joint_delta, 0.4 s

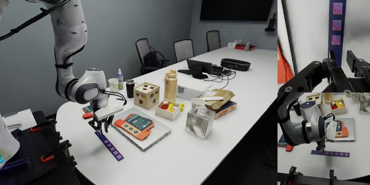R joints -3 36 -3 -145 -19 182 -76, 411 -9 67, 0 -1 -100, -100 2 0, 27. Camera 123 -661 629, 57 69 -44, 77 -64 -2

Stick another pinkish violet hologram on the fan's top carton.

R480577495540495539492501
